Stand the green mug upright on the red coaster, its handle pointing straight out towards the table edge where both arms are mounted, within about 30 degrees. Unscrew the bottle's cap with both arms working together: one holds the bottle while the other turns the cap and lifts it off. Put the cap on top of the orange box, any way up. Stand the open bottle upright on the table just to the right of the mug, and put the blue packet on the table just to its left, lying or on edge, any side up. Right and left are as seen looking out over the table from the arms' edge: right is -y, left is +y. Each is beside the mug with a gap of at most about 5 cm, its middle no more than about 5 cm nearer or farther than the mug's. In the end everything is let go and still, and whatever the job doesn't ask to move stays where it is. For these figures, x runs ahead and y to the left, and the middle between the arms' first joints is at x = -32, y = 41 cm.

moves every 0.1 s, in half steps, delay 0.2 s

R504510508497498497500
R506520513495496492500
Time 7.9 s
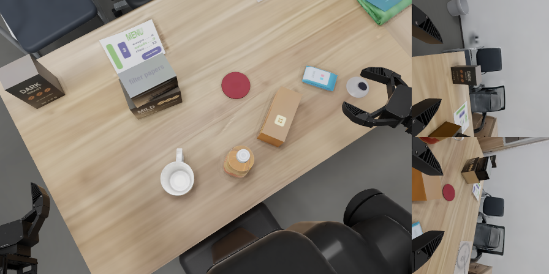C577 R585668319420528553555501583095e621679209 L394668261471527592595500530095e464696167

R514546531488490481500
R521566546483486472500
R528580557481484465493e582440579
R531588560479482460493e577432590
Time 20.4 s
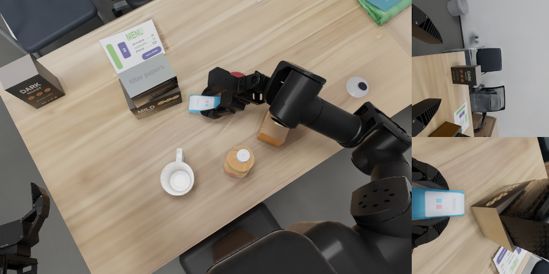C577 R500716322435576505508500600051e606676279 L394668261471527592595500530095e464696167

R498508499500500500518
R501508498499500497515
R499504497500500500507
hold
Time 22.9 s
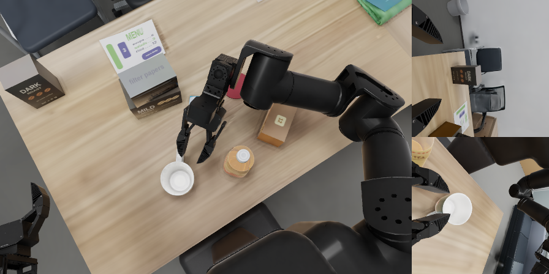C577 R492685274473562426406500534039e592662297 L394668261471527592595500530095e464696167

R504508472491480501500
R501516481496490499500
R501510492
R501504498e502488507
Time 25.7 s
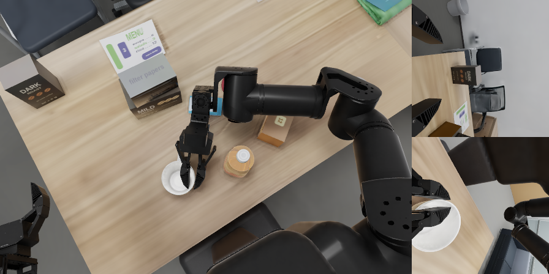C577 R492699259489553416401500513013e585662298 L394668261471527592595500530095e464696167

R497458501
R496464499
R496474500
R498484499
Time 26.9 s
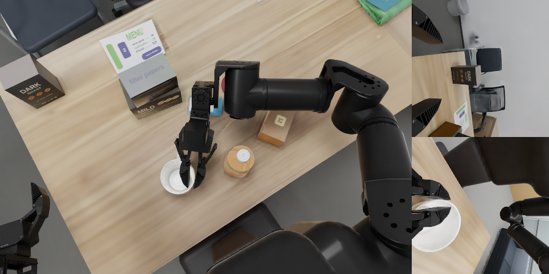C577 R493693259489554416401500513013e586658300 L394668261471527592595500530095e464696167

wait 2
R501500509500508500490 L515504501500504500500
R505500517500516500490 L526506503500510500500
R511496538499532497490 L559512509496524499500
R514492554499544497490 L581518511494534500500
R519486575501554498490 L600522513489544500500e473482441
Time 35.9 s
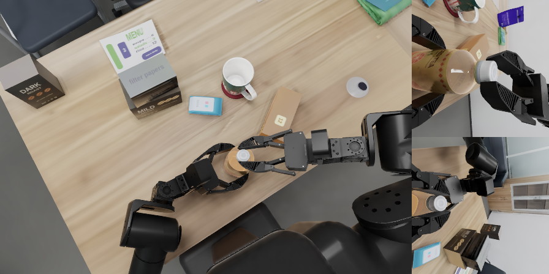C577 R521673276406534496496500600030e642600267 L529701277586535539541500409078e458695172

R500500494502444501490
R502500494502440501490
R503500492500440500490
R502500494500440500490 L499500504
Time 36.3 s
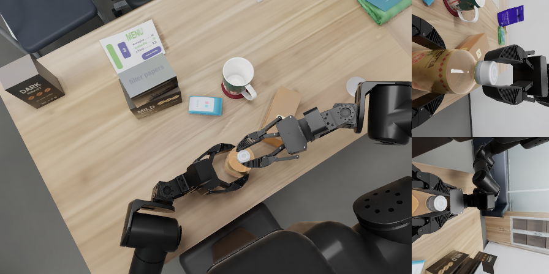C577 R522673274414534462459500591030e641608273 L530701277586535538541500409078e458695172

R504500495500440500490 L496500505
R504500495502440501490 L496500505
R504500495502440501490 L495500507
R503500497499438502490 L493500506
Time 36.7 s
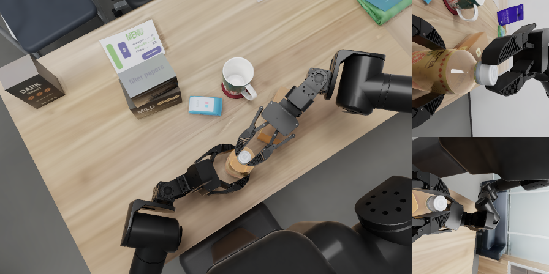C577 R523673273439534428424501565030e635628283 L530701277586535537540500408078e458695172

R503498497499438502490e402604541 L493500508
R503498497500446500490e409576533 L493500508
R503496499498456499490 L493500508
R501490498498474499490 L493500508
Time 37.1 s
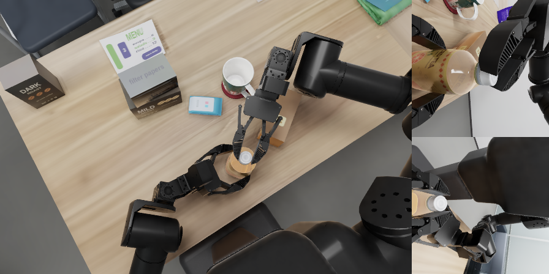C577 R525673272476534409403500525030e619648292 L531701276586534537540499408078e458695172

R500482500500488500490 L493500508
R501468498500494500490 L493500508
R501456496 L494502504
R503464499e504466512
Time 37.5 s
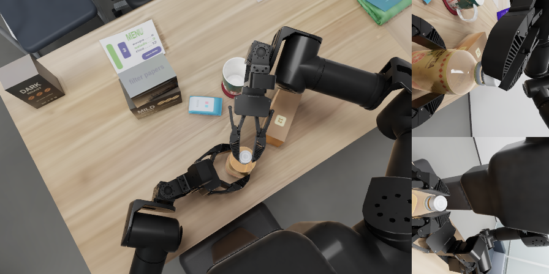C577 R525670272492534406400500509030e610652296 L530701277586534538541500409078e458695172

R501472503e506466513
R502488501
R501496498
hold
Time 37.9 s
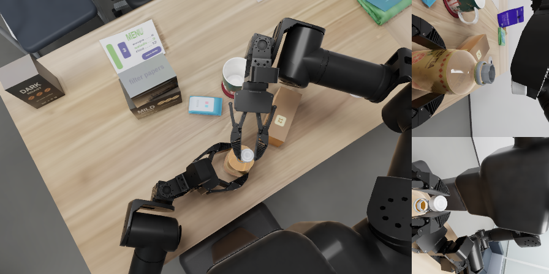C577 R525664272493534406400500508030e610647298 L529701278585535539541500409078e458695172

hold
hold
R507502509500504500490 L501500498500502500517
R513508516500510500490 L501500498500502500517
R530512541500528500490 L498500499500500500515
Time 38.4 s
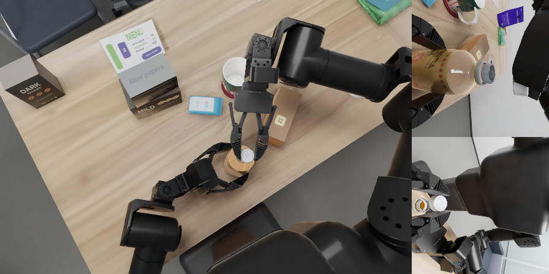C577 R525664272493534406400500508030e611646298 L529701278586535538541500409078e458695172

R545514563500542500490 L498498499500500500508
R558524581501552498490 L487494495
R561534584499556497490 L476488491
R568554583499556497490 L453482483
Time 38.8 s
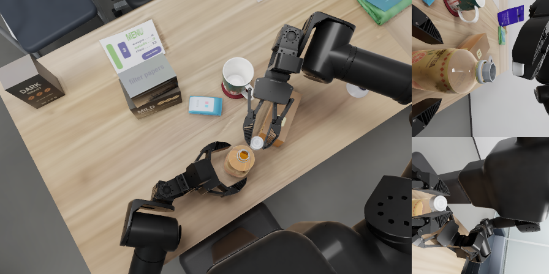C577 R532666281471534410405499530030e622640292 L529701277586535538540499409094e458695172

R570570577499552497490 L438476473
R570580571497546497490 L419472472502494501500
R569582568499542497490 L410470473502490501500
R552578549499530497490 L391472477500480500500
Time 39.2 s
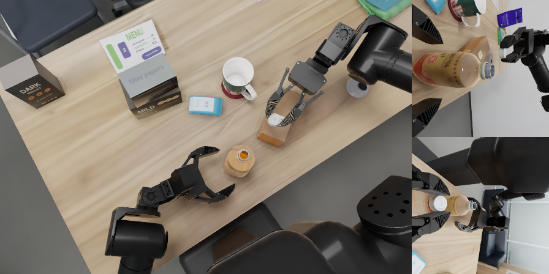C577 R544677298439533428423499564030e635630284 L519697273586534538541499409094e453693167

R537572533499518497490 L378474483500468500500
R516554514498508499490 L372476489502460501500
R507540505 L373476491502458501500
R502526501 L372476493501456498500
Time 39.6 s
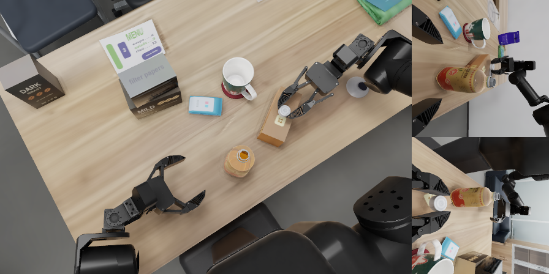C577 R553691308427534441437500578030e636632282 L497691269578534552555500417094e450689154

R501520498 L374474496501454498500
R501512498500500500519 L378472495503456499500
R501508498500500500519 L382470495504458500500
R502504501500500500516 L401476496503464499500
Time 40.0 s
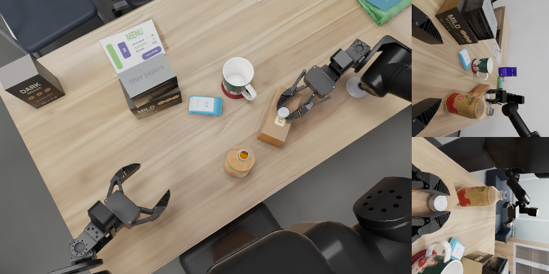C577 R554696308427534441437500578030e634636283 L472686268559533574578500438094e455687143

R500504500500500500507 L421478494503472499500
L450484496503484499500
L471492498503490499500
L488496498
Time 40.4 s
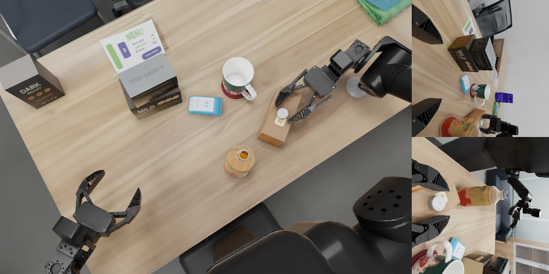C577 R554697308426534441438500578047e634636283 L453682267541531586590500457094e461688141

L494500498
hold
hold
hold
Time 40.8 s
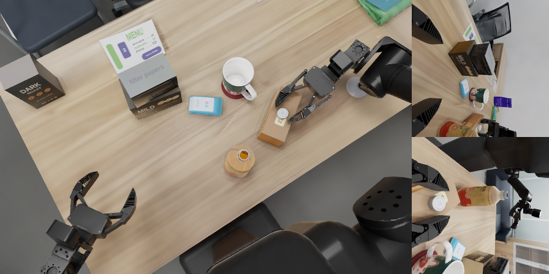C577 R554697308426534441438500578047e634636283 L451681267538530587592500460094e462689141

R500484500
R500470500
R497450497
R490438492
R469466463503504499519
R449498436503508497519
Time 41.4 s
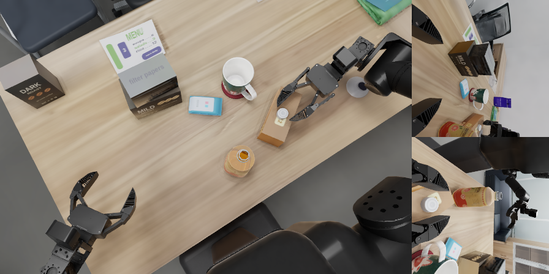C577 R554690307426534441438501578047e636631282 L451681267538530588592500460094e462689141

R444522409500508496540
R442526402500510496533
R450524411500508496524
R459516427499508497510
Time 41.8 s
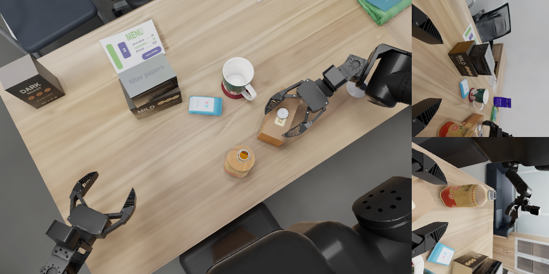C577 R543691295423537448444499583077e639623279 L451681267538530588592500460094e462689141

R472510455
R483508472
R491504490
R498500495
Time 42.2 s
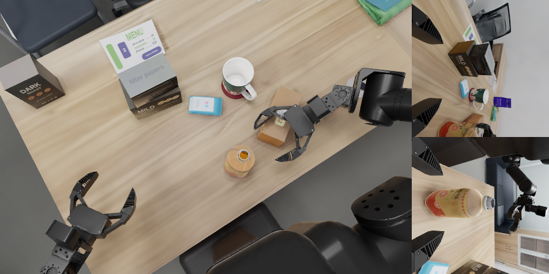C577 R535694283421538452448500585095e640621278 L451681267538530588592500460094e462689141

hold
hold
R489506494
R481512489
R460516475
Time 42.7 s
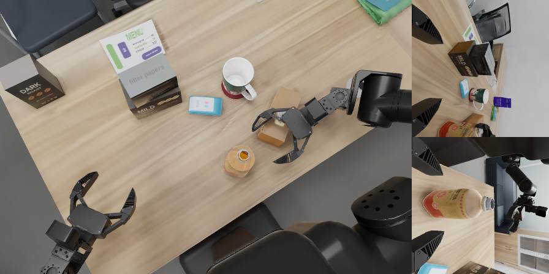C577 R534695282421538452448501585095e640622278 L451681267538530588592500460094e462689141

R446522467
R448518468
R456514475
R471508485
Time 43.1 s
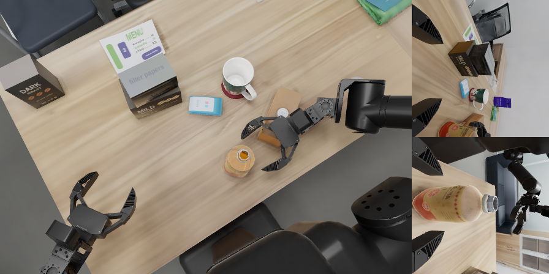C577 R527699277421538452448501585095e638627280 L451681267538530588592500460094e462689141

R482502491
R490500498502500501460
R494498500502500501460
R496498500502500501460
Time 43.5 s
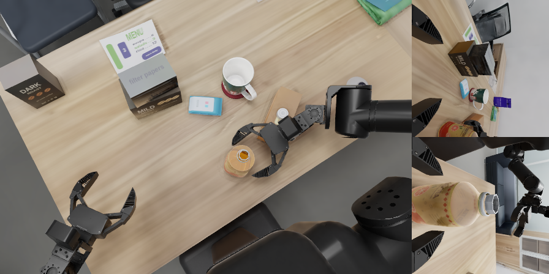C577 R522702274421538451448501585093e637632281 L451681267538530588592500460094e462689141

R497498501502500501460
R497498501500500500460
R497500501500500500460
R497490501
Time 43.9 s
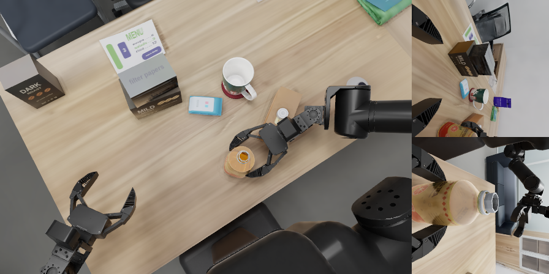C577 R521702273421538452448501585077e637632281 L451681267538530588592500460094e462689141

R497480501
R497466501
R498460499
R498468499
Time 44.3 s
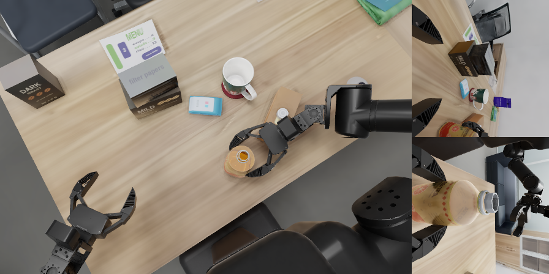C577 R521700273421539452448501585077e637631281 L451681267538530588592500460094e462689141

R498478499
R498488499
R499494502
R500496500
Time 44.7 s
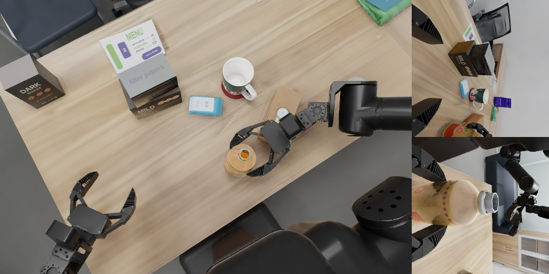C577 R521695273421539452448501585077e638627280 L451681267538530588592500460094e462689141

R497496501
R497496501
R498496499
R498496499
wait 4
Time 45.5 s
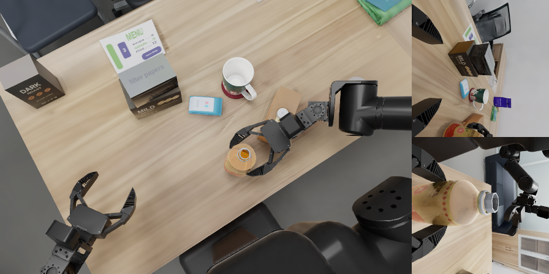C577 R521694273421539452448501585077e638627280 L451681267538530588592500460094e462689141

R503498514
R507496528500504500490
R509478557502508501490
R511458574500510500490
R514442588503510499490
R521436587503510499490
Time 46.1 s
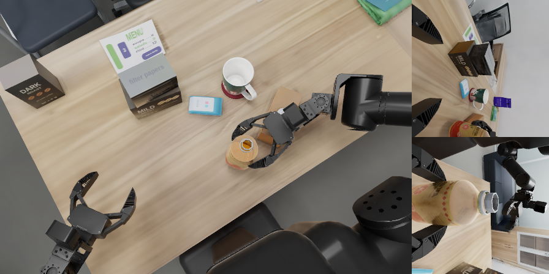C577 R522690281420538454451501587077e638625280 L451681267538530588592500460094e462689141

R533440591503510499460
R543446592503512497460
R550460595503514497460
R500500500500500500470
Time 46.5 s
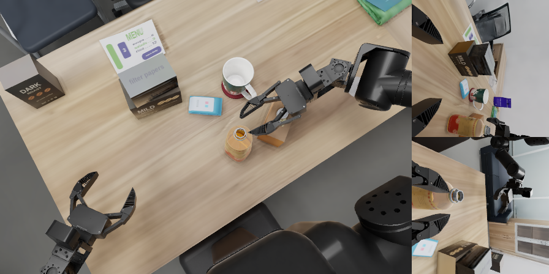C577 R527677298417537459456501590036e640618278 L451681267538530588592500460094e462689141

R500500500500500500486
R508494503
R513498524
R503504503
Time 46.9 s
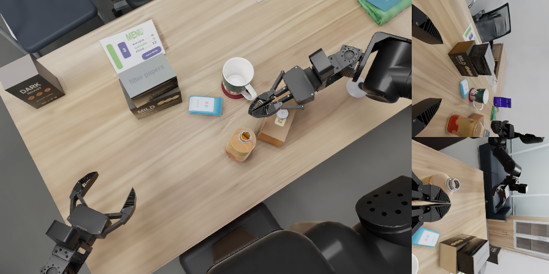C577 R530673303416537461458500591000e640616277 L451681267538530588592500460094e462689141

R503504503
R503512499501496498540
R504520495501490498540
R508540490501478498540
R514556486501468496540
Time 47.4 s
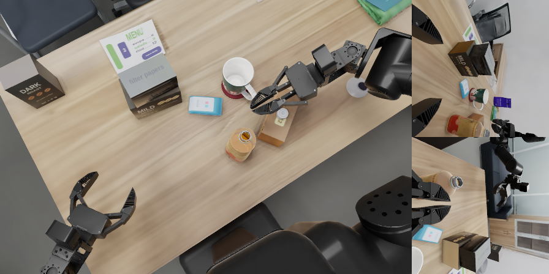C577 R531674304417538460457500590016e640617278 L451681267538530588592500460094e462689141

R516568487502462494540
R516570487504458495540
R509560488503466497531
R503548491501474498519
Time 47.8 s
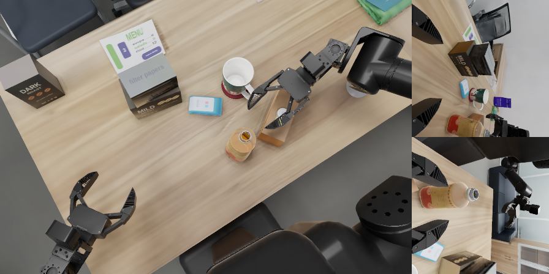C577 R534685300431541440434500576069e635629283 L451681267538530588592500460094e462689141

R499532491501486498509
R494520493501494498500
R497510497
R501506498
